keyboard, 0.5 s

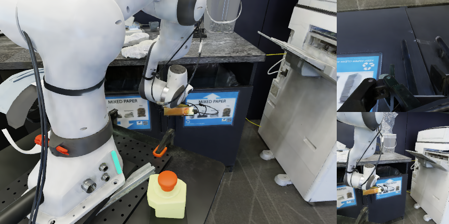R 35 660 933, -1 94 34, -100 0 -2, 55. Camera 339, 0 56 83, 100 0 0

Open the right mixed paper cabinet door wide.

> f4 w3
